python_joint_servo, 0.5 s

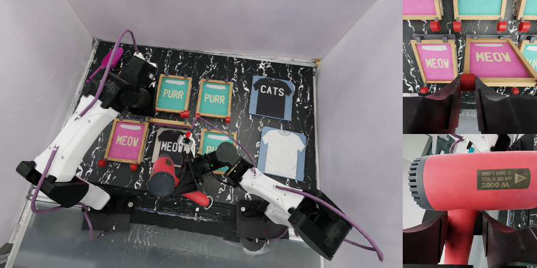R joints 50 79 29 50 -62 63, 69 32 208, -38 93 -2, 44 16 -88, 54. L joints -30 99 107 -76 -11 -24, 312 140 227, 40 -2 -92, -7 -100 -1, 20. Camera 38 -43 856, 30 0 -95, 4 -100 1
right.servo_j([0.872, 1.388, 0.501, 0.880, -1.081, 1.091])
right.gripper.move(0.054)
left.servo_j([-0.525, 1.734, 1.869, -1.335, -0.186, -0.416])
left.gripper.move(0.020)

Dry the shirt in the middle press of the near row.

right.servo_j([0.883, 1.420, 0.524, 0.932, -1.088, 1.052])
right.gripper.move(0.035)
left.servo_j([-0.526, 1.735, 1.875, -1.345, -0.172, -0.412])
left.gripper.move(0.017)
